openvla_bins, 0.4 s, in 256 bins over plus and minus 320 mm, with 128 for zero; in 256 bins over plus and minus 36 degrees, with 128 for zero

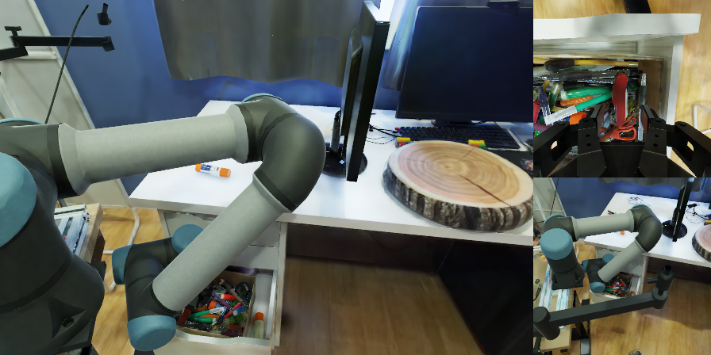R -226 349 822, -21 74 64, -96 -27 0, 44. Camera 490, 1 -82 -57

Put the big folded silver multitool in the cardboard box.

147 116 126 130 122 119 133
